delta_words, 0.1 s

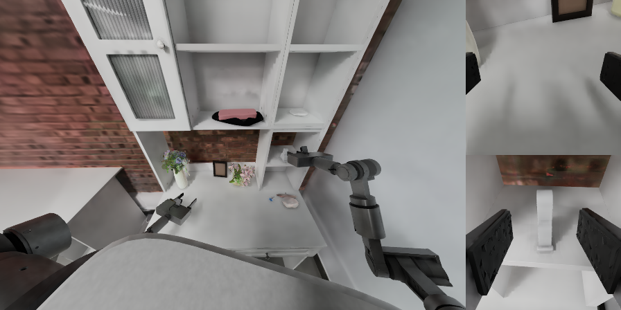R 343 435 593, -10 42 90, 99 0 11, 47. L -288 734 510, 32 32 89, 93 8 -37, 94. Base. Head 14 37. Camera 803, 0 60 80, 100 0 0

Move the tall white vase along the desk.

R tipaway 0 close 1 L left 3 down 1 away 2 tipaway 0 B500500500 E499500
